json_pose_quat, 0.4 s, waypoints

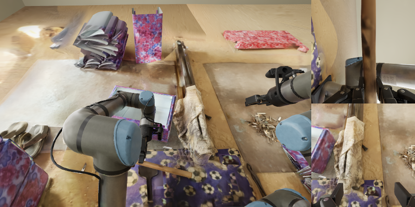R 379 -394 494, 50 3 -87, 2 -100 -2, 88. L 228 107 291, -99 11 -4, -4 0 100, 24. Camera -80 52 1005, 68 -2 -73, -3 -100 0
{"right": {"position": [0.379, -0.394, 0.494], "rotation": [0.012, -0.966, -0.008, -0.259], "gripper": 0.088}, "left": {"position": [0.228, 0.107, 0.291], "rotation": [0.463, 0.482, -0.535, -0.516], "gripper": 0.024}}

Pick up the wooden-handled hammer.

{"right": {"position": [0.379, -0.391, 0.492], "rotation": [0.013, -0.966, -0.009, -0.258]}, "left": {"position": [0.231, 0.110, 0.297], "rotation": [0.477, 0.477, -0.524, -0.520], "gripper": 0.000}}
